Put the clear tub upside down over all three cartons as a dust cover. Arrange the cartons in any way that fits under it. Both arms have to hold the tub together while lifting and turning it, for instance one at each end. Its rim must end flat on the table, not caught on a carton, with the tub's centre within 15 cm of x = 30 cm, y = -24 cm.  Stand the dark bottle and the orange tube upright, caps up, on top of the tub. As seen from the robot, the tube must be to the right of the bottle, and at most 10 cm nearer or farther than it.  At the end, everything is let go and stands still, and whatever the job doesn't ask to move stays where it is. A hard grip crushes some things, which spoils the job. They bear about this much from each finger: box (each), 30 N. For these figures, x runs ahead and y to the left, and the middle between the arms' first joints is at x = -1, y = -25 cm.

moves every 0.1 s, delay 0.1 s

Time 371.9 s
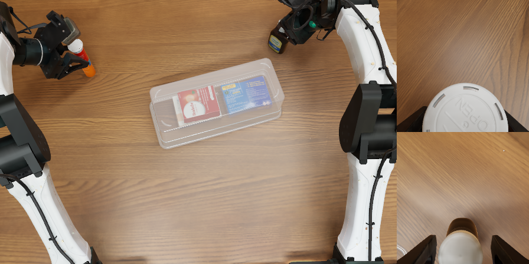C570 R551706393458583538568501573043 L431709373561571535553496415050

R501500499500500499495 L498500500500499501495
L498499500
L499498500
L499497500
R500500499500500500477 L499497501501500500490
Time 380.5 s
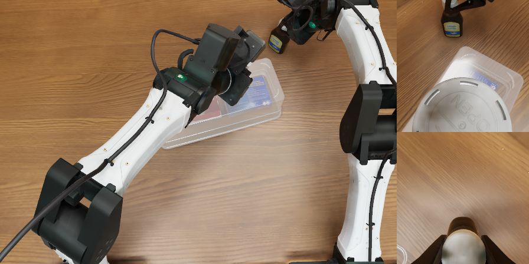C570 R552707392459583538569500573030 L523685349548572550573498432027

L501501502
L501501502
L501501502
hold
hold
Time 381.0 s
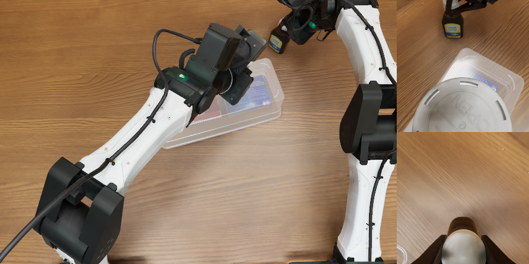C570 R552707392459583538569500573030 L524685350548572550573499432027

hold
hold
L500501500500500500538
L499501500500500500538
L500500499500500500523
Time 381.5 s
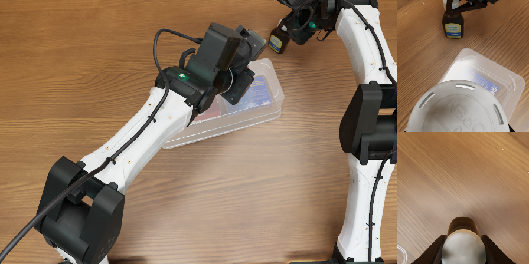C570 R552707392459583538569500573030 L524686350547573550574499432063

L500497499
L500497499
L500497499
L500497499
L500497499
L500497499
L500497499
L500497499
L500497499
R498493499 L498495497
R496486498 L496492495
R492472498501501500490 L492487491
R488458499503503501490 L489481487
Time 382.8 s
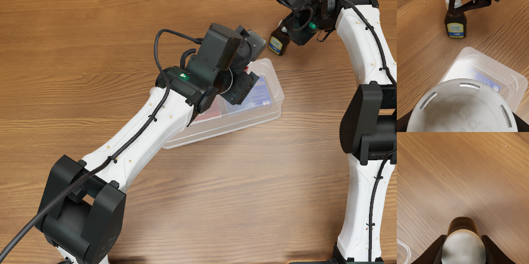C570 R551706389459585534568503573030 L523686350547572550574499432063

R487452503506504501490 L488481486
R486439506510506502490 L486481485
R486431507512509502490 L483484484
R485428505511510502490 L481485482
R488442505509509502490 L485488486
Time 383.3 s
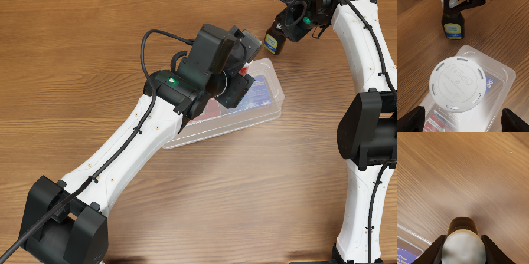C570 R546694387462585538573502568030 L520678344547572551574499432063

R483450502509508502490 L481490483
R478456497508508502490 L474493480498500502500
R472455493508508502490 L467494476498499502500
R479463496507506502490 L476493484
R478468495506506502490 L473496486
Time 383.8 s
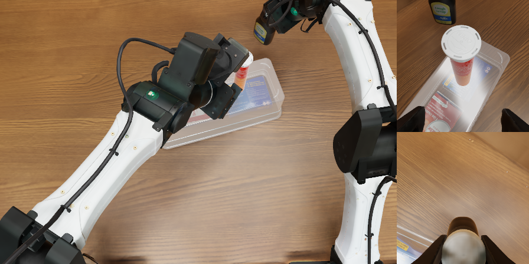C570 R535680384464582545577499564030 L512673337547572552575499434063

R476473493506506502490 L467501487
R472472490506507501490 L459504485498501502500
R474472492506505502490 L468501487
R473469492507505502490 L469499490500503501500
R473470491507506502490 L465500494500504501500
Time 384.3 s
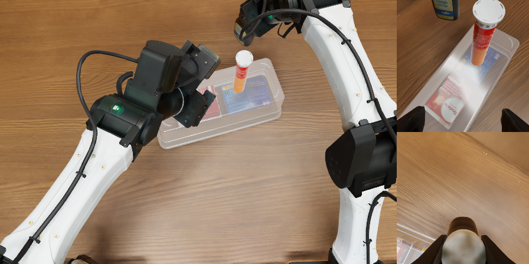C570 R524675378465581547579498562030 L500671333546572552576499435063

R471470489507507502490 L457501495499504500500
R476473492506506502490 L468501495500505500500
R479476487505505502490 L470501494500506500500
R481480483504506502490 L467502493500506500500
R481481477503506502490 L459501494499505499500
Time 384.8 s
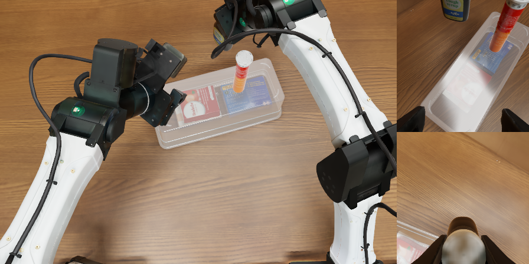C570 R513671371468581549581497559030 L484671334545572552577499436063

R483481483504505502490 L472500493500506499500
R485485481503505503490 L475499493501507499500
R488492477502505502490 L473498493501506499500
R487495470501505502490 L465498494501505500500
R487492477502504502490 L474496495502505500500
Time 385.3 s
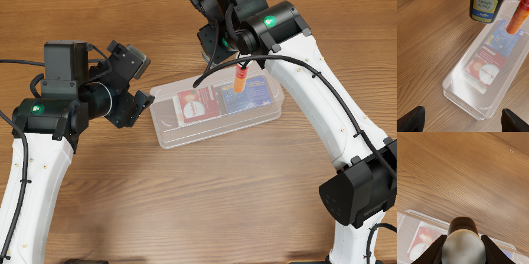C570 R506672358470583547582497557030 L469672333546574550577496436063

R486492477502505503490 L482494497503506500500
R487495477502506503490 L486492498503506499500
R486497474501505502490 L486492500503504499500
R489494484502504502490 L490492501503504499500
R493498493503504503490 L495495501502504499500
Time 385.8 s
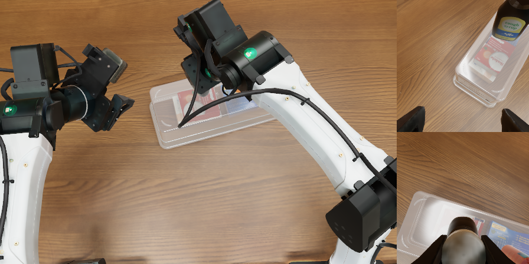C570 R499674345471585544582499557030 L462671331547573550575497434063

R498503497503505503490 L498495501502503499500
R498506497503504502490 L499496501
R497501499503503502490 L499497501
R497498502504502503490 L499497501
R498496505505502503490 L499497501
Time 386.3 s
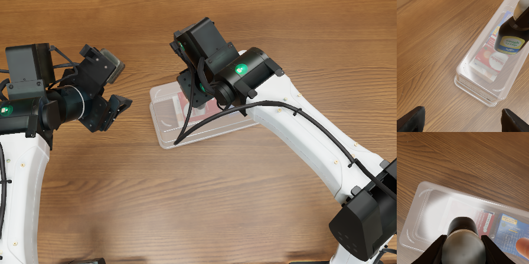C570 R499680343472585544584500555030 L462671331548572550574498433063

R498497505504502503490 L499498501
R498497505504502502490
R498496505504502503490
R498497505504502503490 L500502500
R498498505504502502490
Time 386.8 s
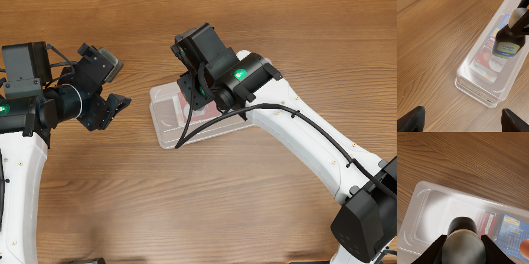C570 R499682343471585545584500554030 L462670332549571550573498432063

R498498505503502502490
R498498505503501501490
R499497504
R499497504
R499497504
R498497505
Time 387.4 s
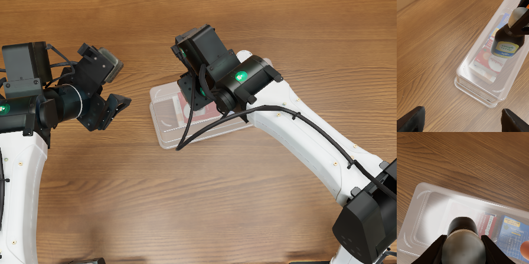C570 R498682343471584546584500554030 L462670332549571550573498432063

R499498504
R499498503
R499498502
R499498501
R499498501
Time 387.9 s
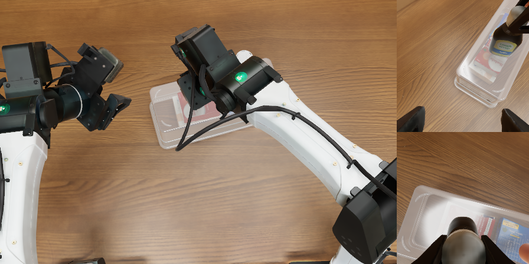C570 R498682344471583547585499553030 L462670332549571550573498432063

R499498501
R499498501
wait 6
R499498500500500501535
R499498500500500501535
R499498501500500501522
R499499500
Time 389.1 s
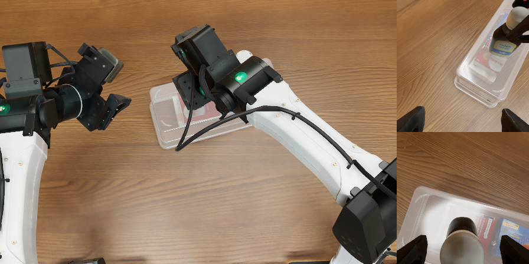C570 R498682344471583547585499553063 L462670332549571550573498432063

R500498500
R500499500
R501496498
R502492496
R505484491
R508475486
R512466481
R515461479
R522467477
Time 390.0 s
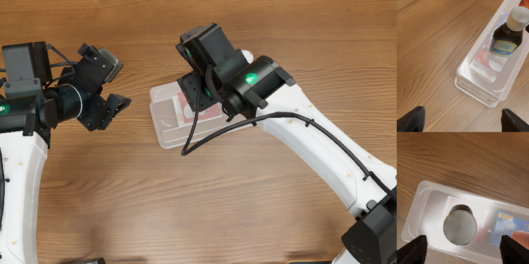C570 R502673338471583547585499553063 L462670332549572550573498432063

R528475478
R530486480
R538500482497500499500
R544510486496500498500
R548513486495499497500
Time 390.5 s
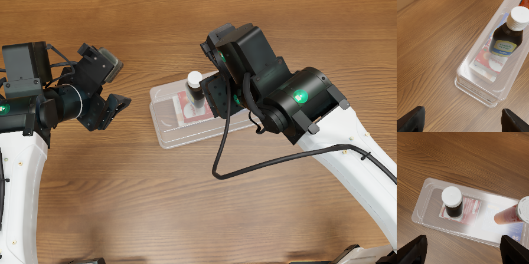C570 R514661332468579552586501551063 L462670332549572550573498432063

R535512488495497497500
R534512491496496497500
R537514494496496497500
R545515494495496497500
R534513494495495497500
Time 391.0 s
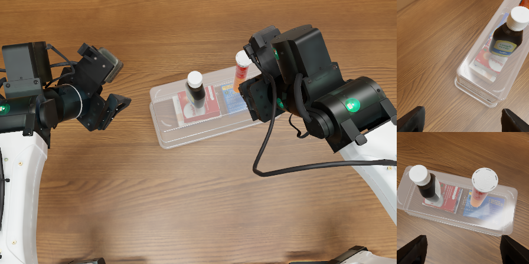C570 R530660331469579552587501549063 L462670332549572550573498432063

R530513493496494497500
R527514494495494497500
R529515494495496497500
R524513494495495497500
R520514494495495498500
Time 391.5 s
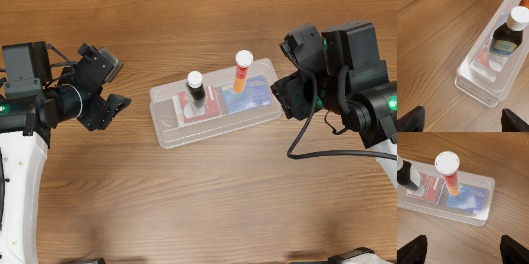C570 R542659331470580552587500550063 L462670332549572550573498432063

R514513494496496498500
R511512495496496498500
R510513494496496499500
R512513494495497499500
R511513494495497499500
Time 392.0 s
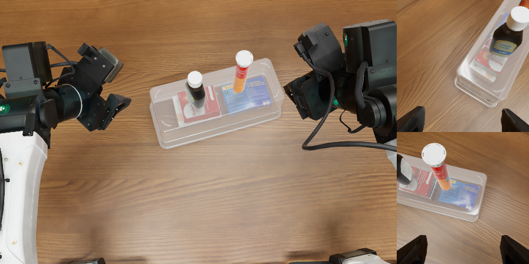C570 R547659331470580552586499551063 L462670332549572550573498432063

R510513494495497499500
R510511495496498499500
R507511495496498499500
R505511495496498499500
R503511495496498499500
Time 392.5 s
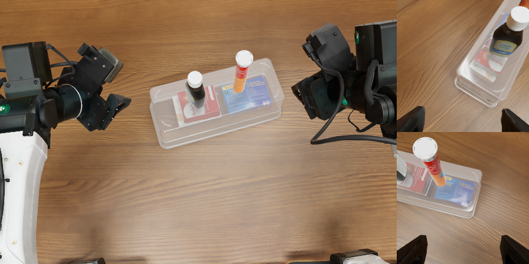C570 R550659331471581551586498552063 L462670332549572550573498432063

R503511495496498500500
R503511495496498500500
R503511495496498500500
R502510495496498500500
R500508496497499500500
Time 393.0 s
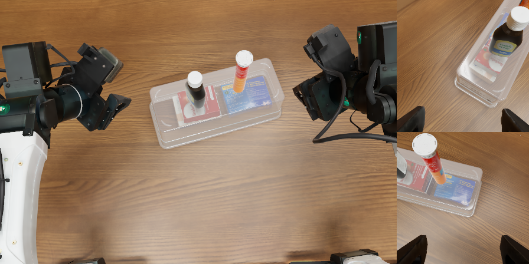C570 R551660330470582549585499553063 L462670332549572550573498432063

R500506498
R500504499
hold
hold
hold
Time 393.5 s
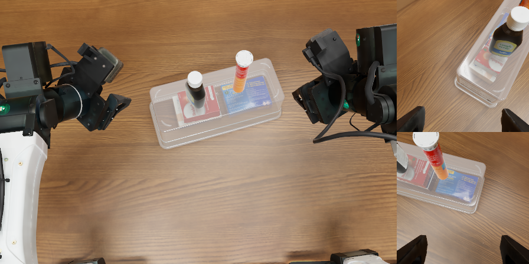C570 R550662329470583548585500553063 L462670332549572550573498432063

hold
hold
hold
hold
hold
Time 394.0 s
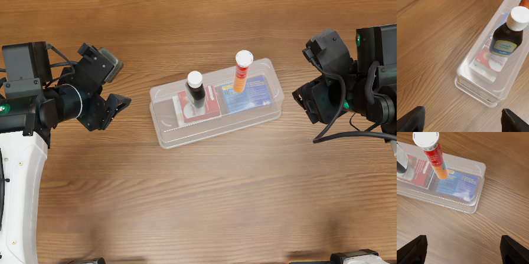C570 R550662329470583548585500553063 L462670332549572550573498432063

hold
hold
hold
hold
hold
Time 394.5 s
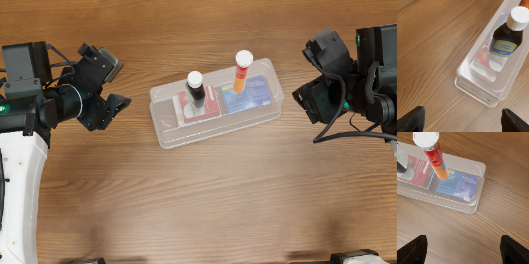C570 R550662329470583548585500553063 L462670332549572550573498432063

done
